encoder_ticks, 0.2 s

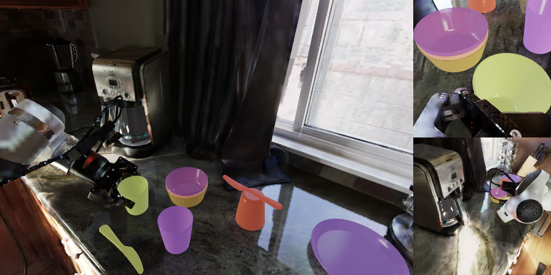R joints 9 4 19 -149 -79 118 -27, 450 27 60, 45 -72 -52, -86 -50 -6, 75. Camera 213 -407 479, 67 57 -47, 66 -75 1
2150,2091,2265,353,1148,3388,1738,75

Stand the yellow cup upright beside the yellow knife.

2151,2089,2262,349,1148,3393,1738,35
